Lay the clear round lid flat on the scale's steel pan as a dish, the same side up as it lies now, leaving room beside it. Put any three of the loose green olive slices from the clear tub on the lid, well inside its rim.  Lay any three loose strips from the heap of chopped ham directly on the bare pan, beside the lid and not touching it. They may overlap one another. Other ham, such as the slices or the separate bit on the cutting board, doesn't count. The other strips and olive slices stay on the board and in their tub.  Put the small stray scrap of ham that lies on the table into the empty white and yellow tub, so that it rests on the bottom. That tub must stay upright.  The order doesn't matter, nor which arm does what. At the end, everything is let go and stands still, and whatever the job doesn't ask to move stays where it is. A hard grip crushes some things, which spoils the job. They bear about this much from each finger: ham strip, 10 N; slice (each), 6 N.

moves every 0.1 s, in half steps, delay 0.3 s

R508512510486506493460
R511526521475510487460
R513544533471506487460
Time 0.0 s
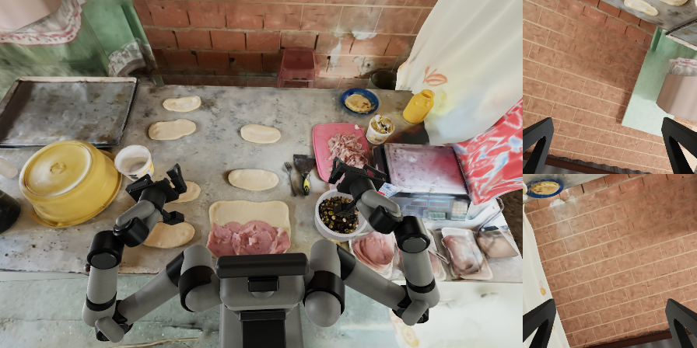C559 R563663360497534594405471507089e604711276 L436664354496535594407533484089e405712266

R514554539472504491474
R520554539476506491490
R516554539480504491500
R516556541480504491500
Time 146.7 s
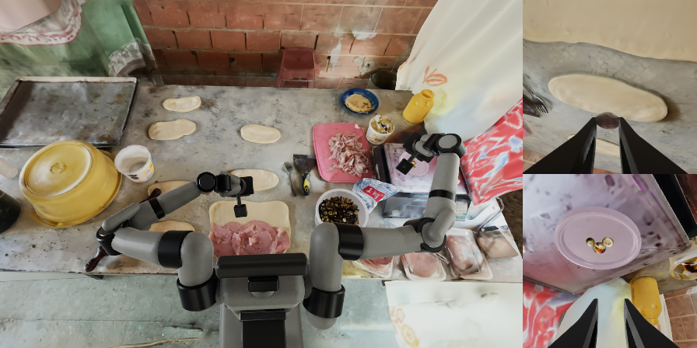C559 R649720408534587535429500571020e607677313 L486747384519591536403522495018e405686315

L445480532502474496500
L445480530502476496500
L439480531502472494500
L436482533504474496500
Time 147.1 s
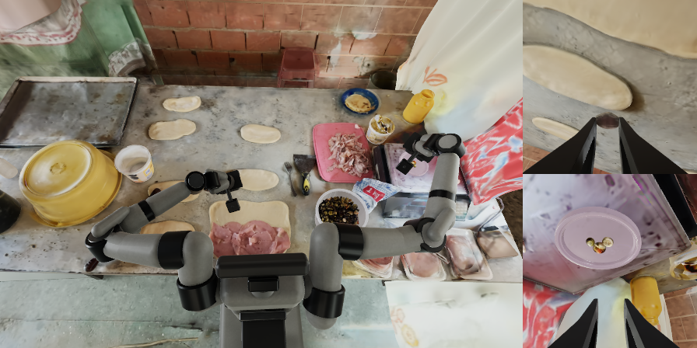C559 R649720408534587535429500571020e607677313 L474747388514591538406524477018e402682309

L439482529504474496500
L437482529502472494500
L437480531502474496500
L435480531504474496500
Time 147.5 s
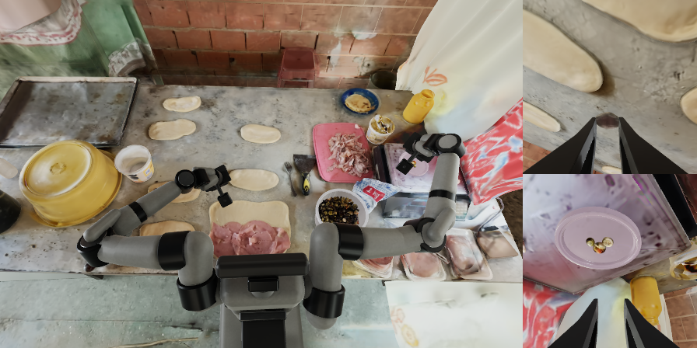C559 R649720408534587535429500571020e607677313 L462746391510592539412526460018e401678305

L437480531504474494500
L437480531504474496500
L437480529502474496500
L435478529502472494500
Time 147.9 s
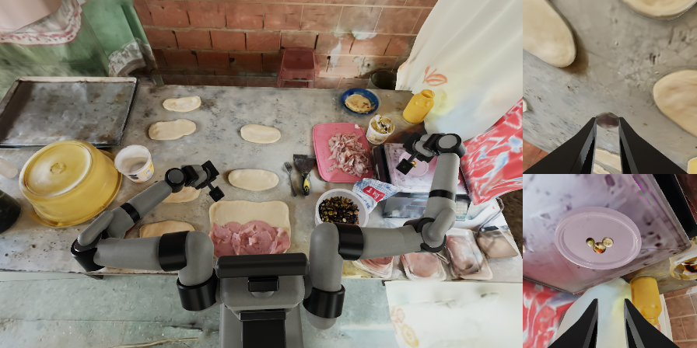C559 R649720408534587535429500571020e607677313 L449746395505592539422528444018e400675302

L435478529504474496500
L437478527504474496500
L437478529502472494500
L439476529502476496500
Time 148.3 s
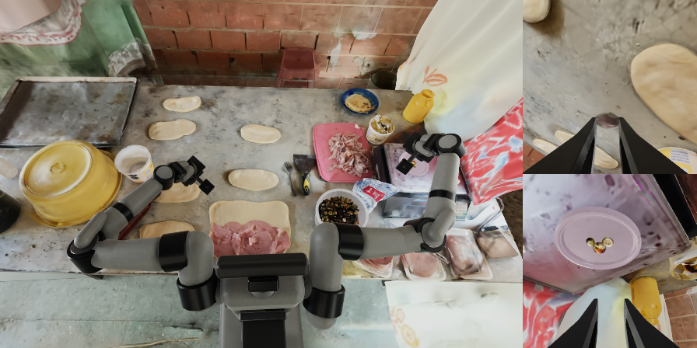C559 R649720408534587535429500571020e607677313 L436745398500593537435529430018e399673301

L439476527502474496500
L437476525502472494500
L445476526502476496500e496510502
L447476526502474496500e496514504
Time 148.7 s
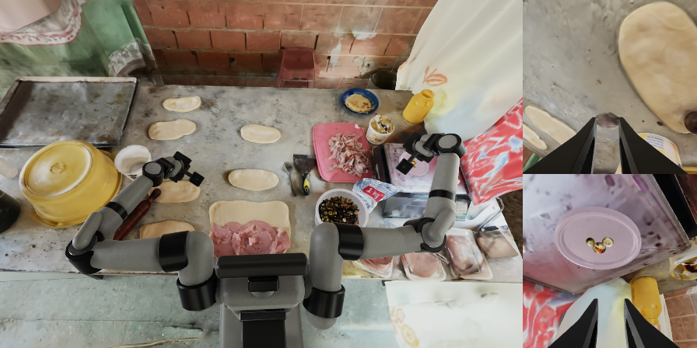C559 R649720408534587535429500571020e607677313 L424744401497593536448530420018e399672300

L439484521500470494500
L447486518500476496500
L451478524502476494500
L449472530502472492500
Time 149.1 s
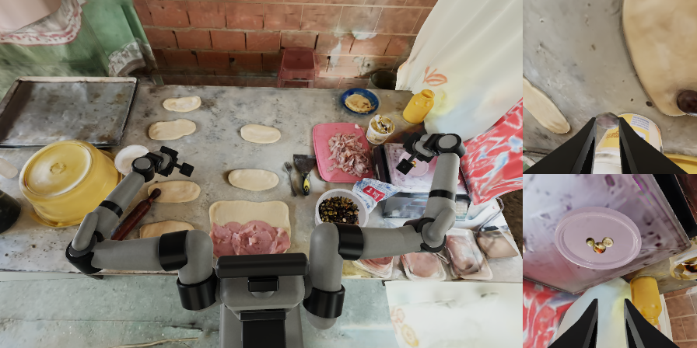C559 R649720408534587535429500571020e607677313 L410742405492594534468530410018e399674301

L451474526502476496500
L455474526502476494500
L449474530500472492500
L453474526502476494500e503524518
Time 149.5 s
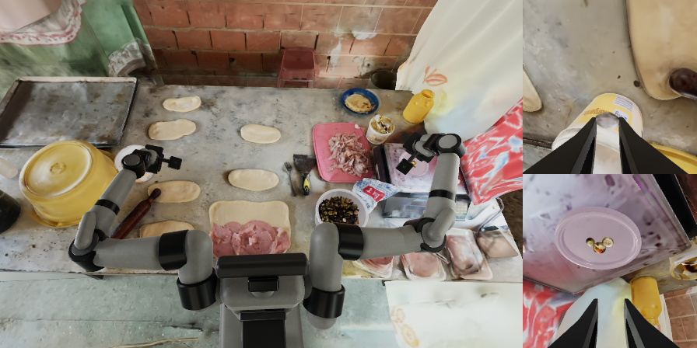C559 R649720408534587535429500571020e607677313 L397742407489595530487528405018e399676303

L461474526502478496500e503526520
L461484526500478494500
L457494520500476494500
L479486519504486496500
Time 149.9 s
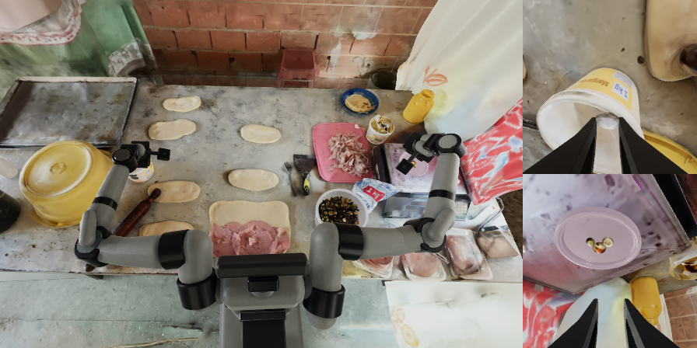C559 R649720408534587535429500571020e607677313 L386739410487596526505527404018e399679306

L487484521504492498500
L483486523504492498500
L483488521504490498500
L489484522504492498500
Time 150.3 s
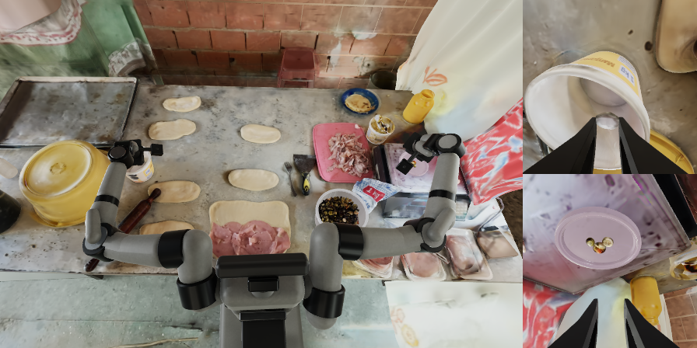C559 R649720408534587535429500571020e607677313 L379741411487597522518524405018e401683310

L491480522504494498500
L491480520506496498500
L493480520506496498500
L493482520506496498500
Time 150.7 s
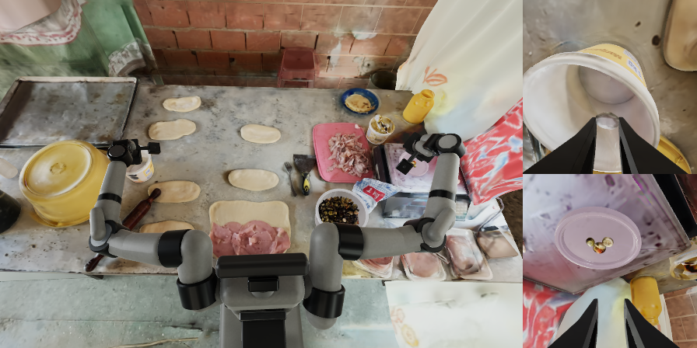C559 R649720408534587535429500571020e607677313 L376744412487597520524523406018e402686313

L493484520504496498500
L499480518
L503476516
L505474516
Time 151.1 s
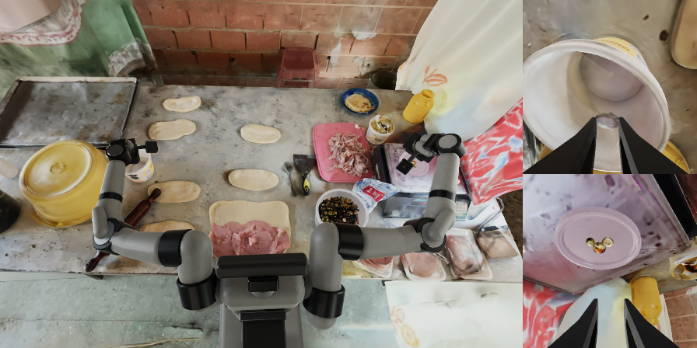C559 R649720408534587535429500571020e607677313 L373745413486597519528523407018e403687315

L505474514
L505476514
L503476514
L503482512
L502490506
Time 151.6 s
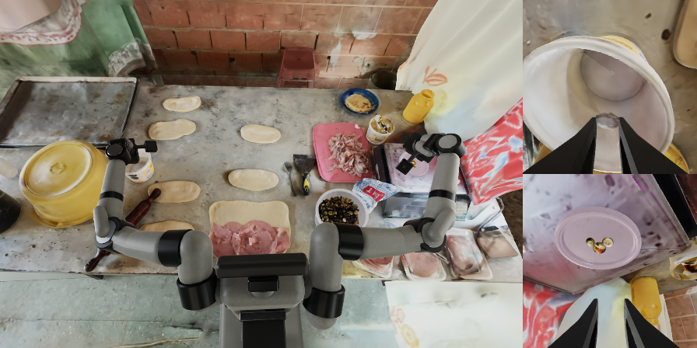C559 R649720408534587535429500571020e607677313 L372745414487597519529522407018e404687316

hold
hold
hold
hold
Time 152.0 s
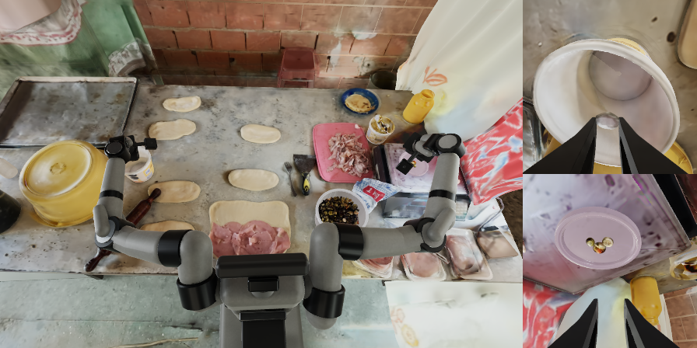C559 R649720408534587535429500571020e607677313 L373742415487597521529524407018e405687317

hold
L489520512
L479540525
L481554531
L488552538
L499526530
L511526523
L505526518
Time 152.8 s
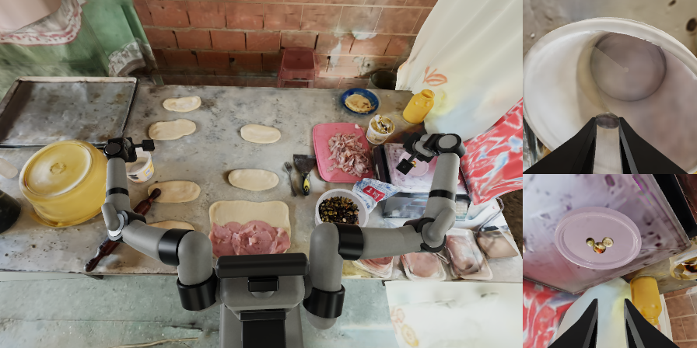C559 R649720408534587535429500571020e607677313 L368748418486597520529523407018e409691323

L502536510
L510534510
L514532507
L512536501
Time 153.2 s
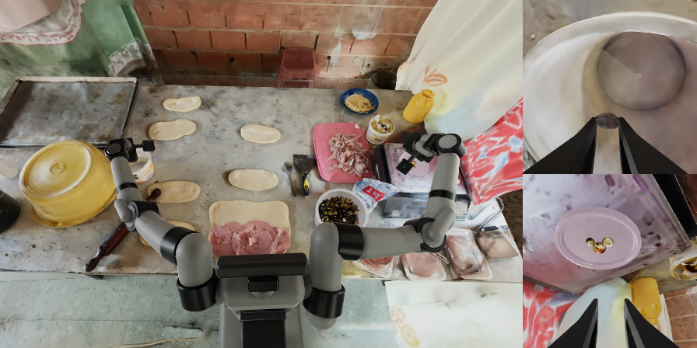C559 R649720408534587535429500571020e607677313 L365754421486597521529524407018e416692332

L504528498
L502522500
L504524500
L504526500
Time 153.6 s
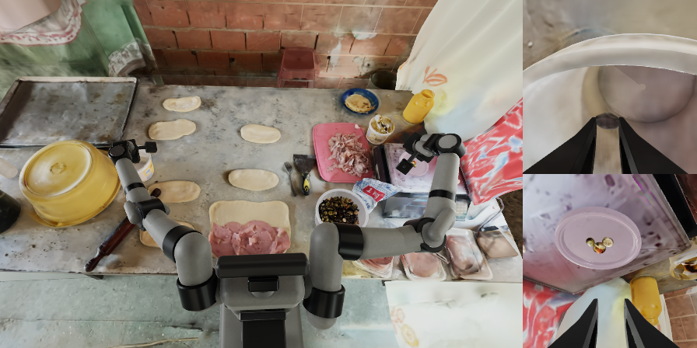C559 R649720408534587535429500571020e607677313 L366758423486597522529525408018e421696335

L504522502
L502514502
L500510502
L498508502
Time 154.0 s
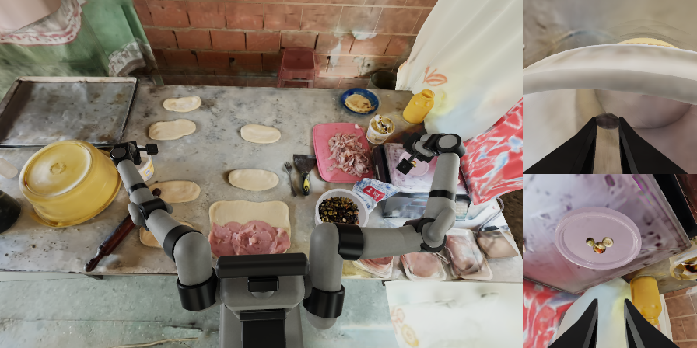C559 R649720408534587535429500571020e607677313 L367761423486597522529525408018e422698336

L498508502
L498508500
L498506500
hold
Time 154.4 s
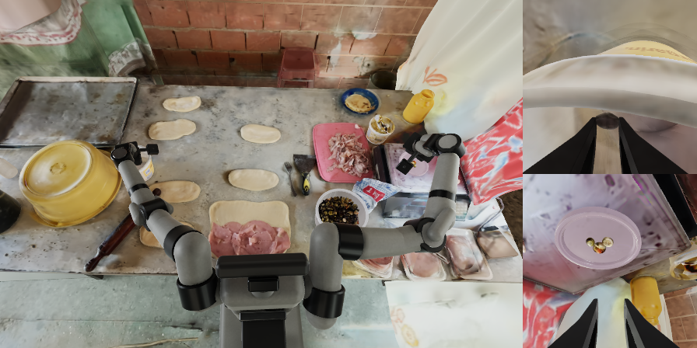C559 R649720408534587535429500571020e607677313 L367762423486596522529525408018e422699336

hold
hold
hold
L500500500500500500514
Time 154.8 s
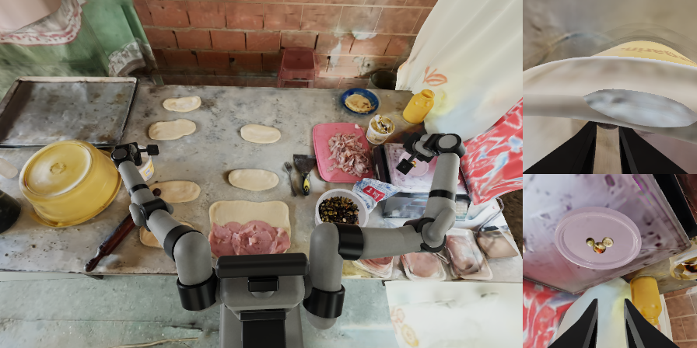C559 R649720408534587535429500571020e607677313 L367762423486597522529525408018e422699336

L500500500500500500506
hold
hold
hold
hold
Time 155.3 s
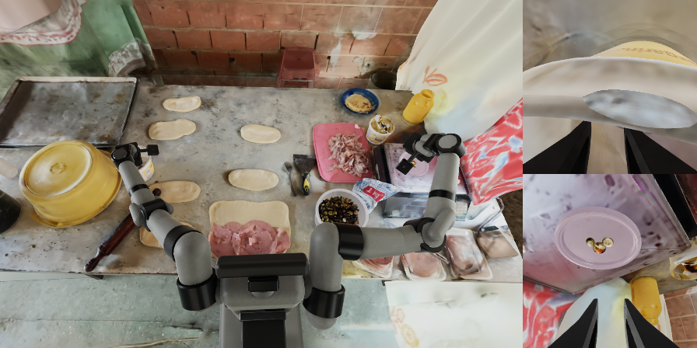C559 R649720408534587535429500571020e607677313 L367762423486596522529525408026e422699336

hold
L500488500
L500476500
L500460498
L500442502e491554476
L501422488e491568468
L509422470
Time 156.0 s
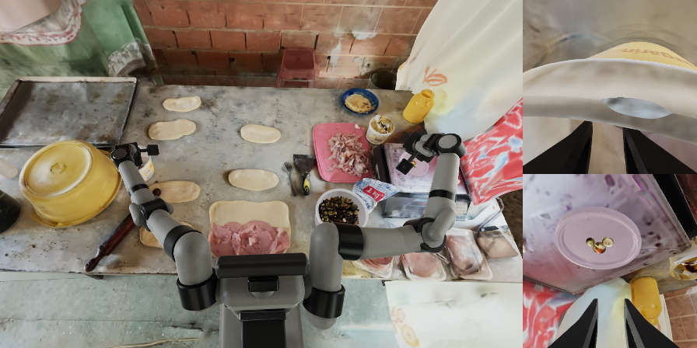C559 R649720408534587535429500571020e607677313 L368761423487597521528524407025e422700335

L515414471
L511404472
L505440484
L493480488
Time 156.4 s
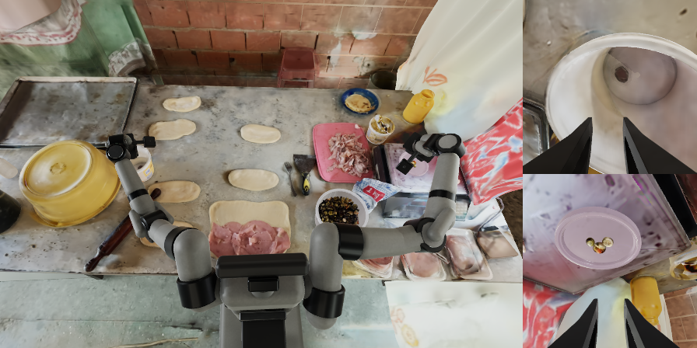C559 R649720408534587535429500571020e607677313 L369746421486596523527526407025e421710331

L498506492
L500504496
hold
hold
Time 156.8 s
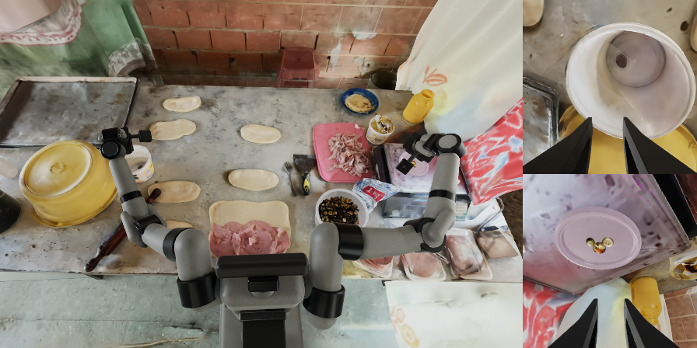C559 R649720408534587535429500571020e607677313 L370733418486596523528527408025e416710327

hold
hold
hold
hold
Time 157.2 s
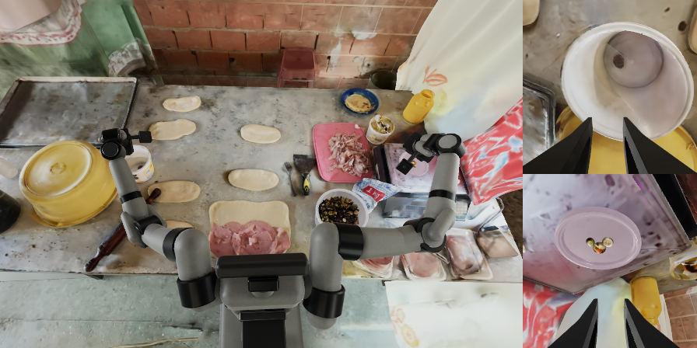C559 R649720408534587535429500571020e607677313 L370734418486596523528526408025e416710327

hold
hold
hold
hold
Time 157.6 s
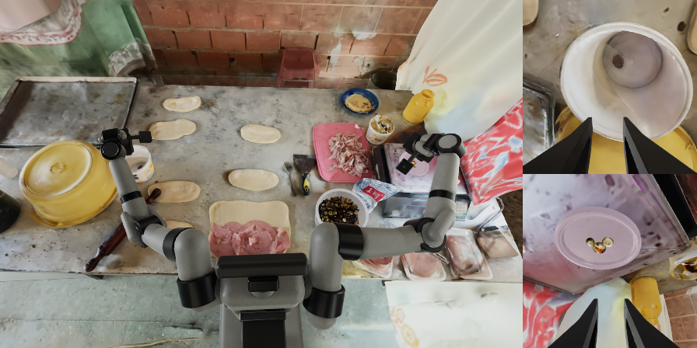C559 R649720408534587535429500571020e607677313 L370734418486596522529525408025e416710327

hold
hold
hold
hold
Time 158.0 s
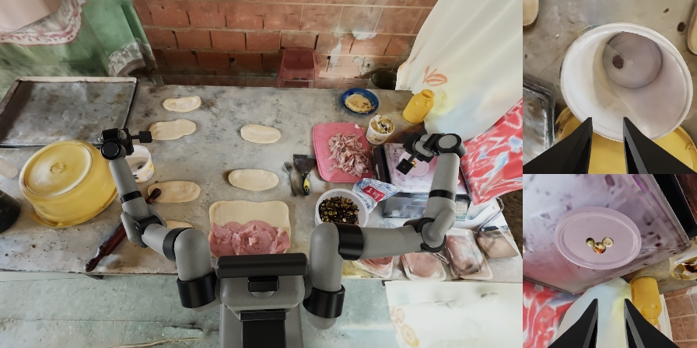C559 R649720408534587535429500571020e607677313 L370734418486596522529525408025e416710327

hold
hold
hold
hold
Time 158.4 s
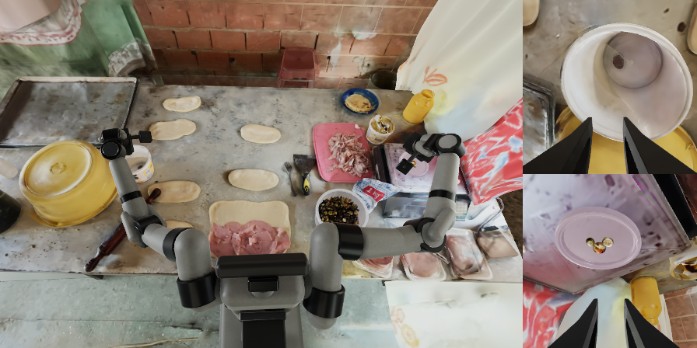C559 R649720408534587535429500571020e607677313 L370734418486596522528526408025e416710327

done
